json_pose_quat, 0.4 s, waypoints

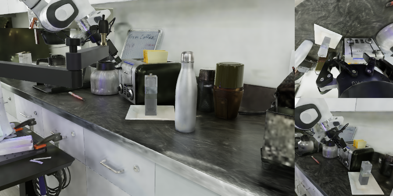R 451 -198 200, 52 -18 -84, 34 94 0, 88. Camera -230 -1085 332, 67 69 -25, 72 -70 0
{"arm": {"position": [0.451, -0.198, 0.200], "rotation": [0.281, 0.163, 0.944, -0.048], "gripper": 0.088}}

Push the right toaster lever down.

{"done": true}
